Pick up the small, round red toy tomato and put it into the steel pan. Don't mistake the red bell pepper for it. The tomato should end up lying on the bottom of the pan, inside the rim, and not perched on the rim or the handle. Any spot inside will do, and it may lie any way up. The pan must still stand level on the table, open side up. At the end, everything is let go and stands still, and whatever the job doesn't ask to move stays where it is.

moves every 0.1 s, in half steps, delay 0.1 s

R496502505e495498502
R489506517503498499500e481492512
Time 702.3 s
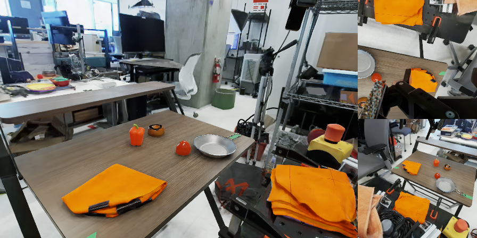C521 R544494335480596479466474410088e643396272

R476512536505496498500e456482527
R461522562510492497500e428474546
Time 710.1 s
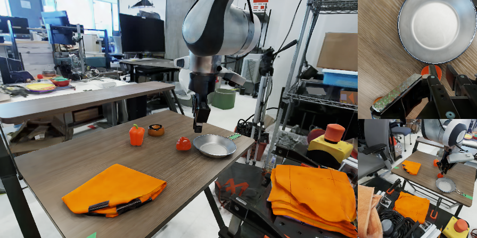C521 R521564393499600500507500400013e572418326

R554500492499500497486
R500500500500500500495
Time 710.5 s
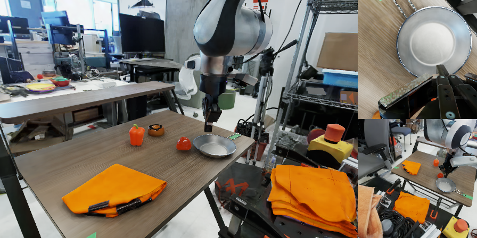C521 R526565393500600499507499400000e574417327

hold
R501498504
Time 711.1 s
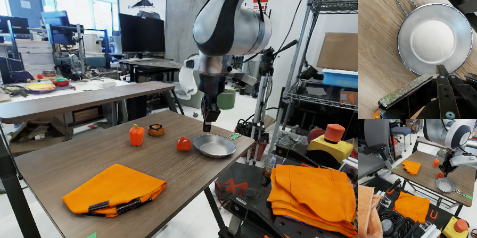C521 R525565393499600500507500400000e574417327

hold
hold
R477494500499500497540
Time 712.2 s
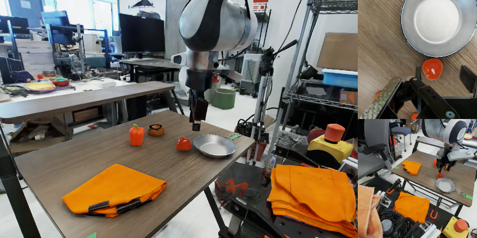C521 R514563393498600501508501400071e570419326

R471506498496504494518
R473504499498504495508
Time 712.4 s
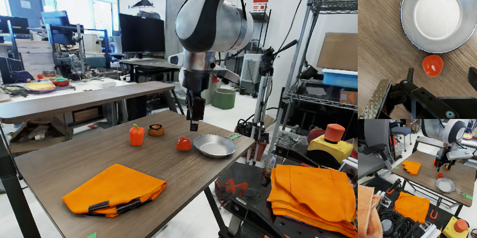C521 R512563393498600500508501400089e570420326

R475504499498504495500
R477504498498504495500
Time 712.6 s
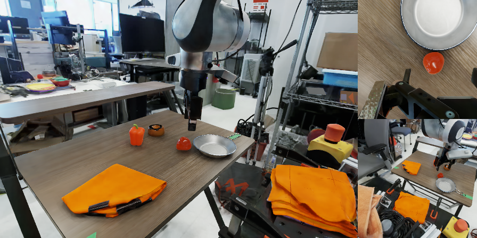C521 R511563394498600501508501400088e569421326

R484502496498504495500
R489502496498504495500
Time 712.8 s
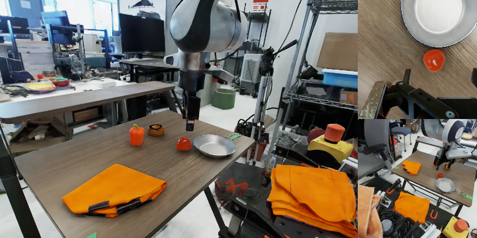C521 R510563394498600501508501400088e568421326

R493502495498504495500
R495500496498504495500
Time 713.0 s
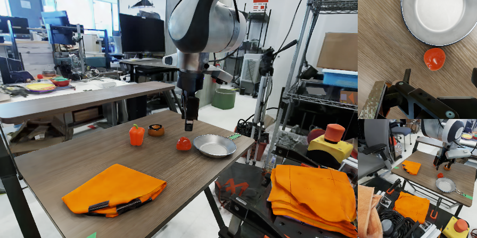C521 R509563394498600501508501400088e568421326

R495500496498504495500
R495500496498504495500
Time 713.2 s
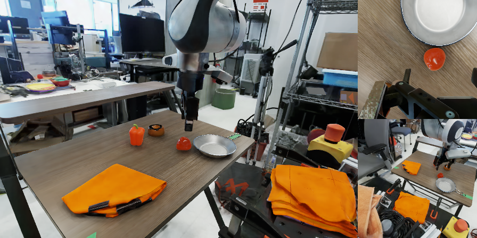C521 R509563394498600500508500400088e568421326

R496500499
hold
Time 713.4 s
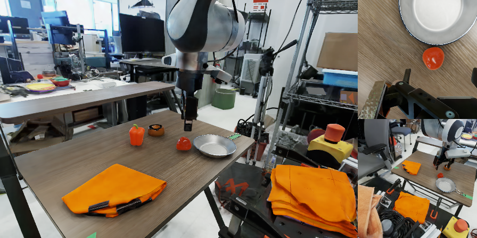C521 R508563393499600499507499400088e568422326

hold
R505502504
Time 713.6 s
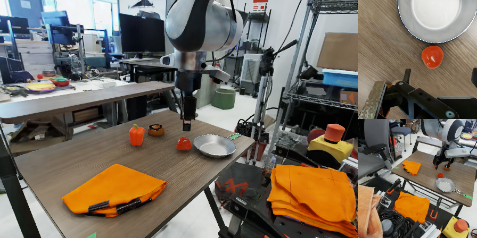C521 R508563393499600499506499400088e567422326

R505500504
R504500501
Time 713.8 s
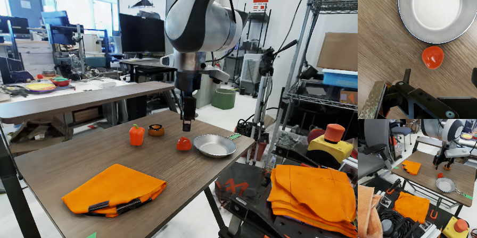C521 R508564393500600499506499400088e567422326

hold
hold
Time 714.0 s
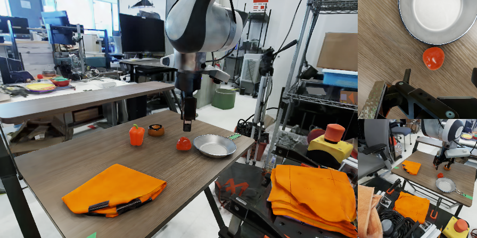C521 R509564393500600499506499400088e567422326

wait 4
R506522502
R509544505
R507546505
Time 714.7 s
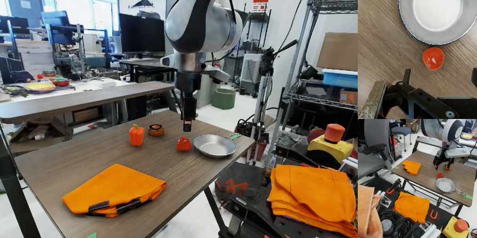C521 R509565393501600499506499400088e567423327

R504554508
R497554509
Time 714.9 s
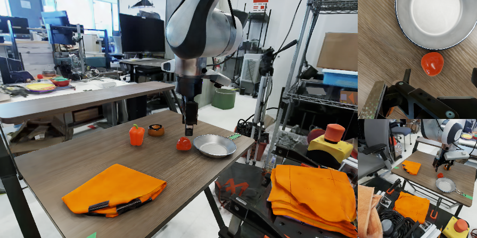C521 R511569392502600499506498400088e566425327

R493550513
R492546512502500507500
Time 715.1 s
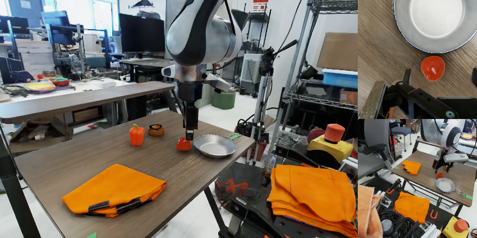C521 R511572392503600499506499400088e565427328

R490534511500500506500
R488528510500500506500
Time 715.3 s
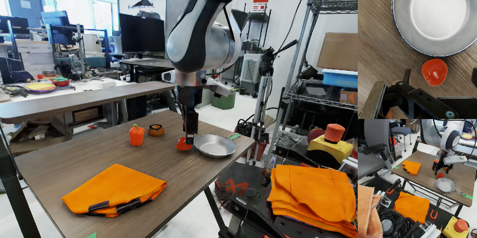C521 R511575393503600499506499400088e564429329

R487524508500500506500
R485524507501500509500
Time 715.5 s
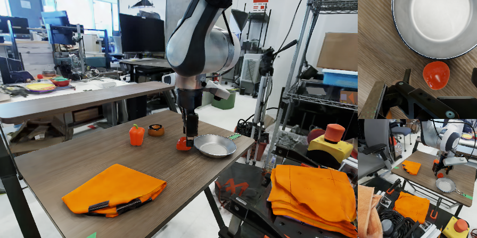C521 R511576393504600499506499400088e563430330

R485524505501500509500
R488526504499500508500
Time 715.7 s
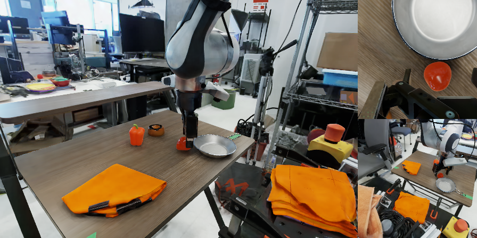C521 R511578393503600499506499400088e563431330

R488522504499500508500
R488516504499500508500
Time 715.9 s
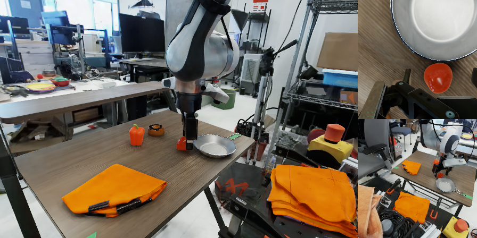C521 R511579393504600499506499400088e563432330

R485512505499500508500
R486508503499500508500
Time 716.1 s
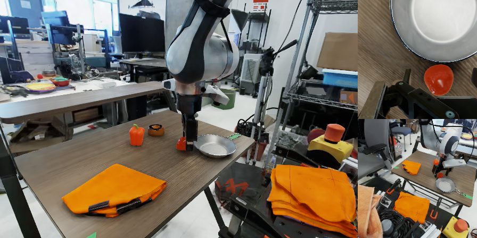C521 R512580393504600499506499400088e562432331

R486506503499500508500
R486504503499500508500
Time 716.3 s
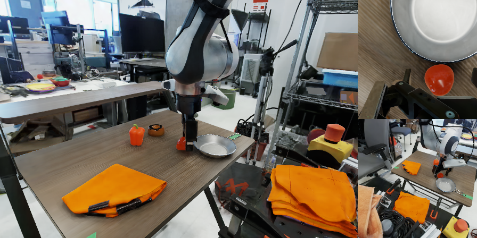C521 R511580393503600499507499400088e562432331

R488504504499500508500
R490504503500500506500
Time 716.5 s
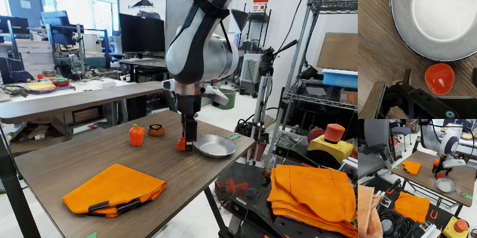C521 R510580394502600499506499400088e563432331

R495504502
R496504501
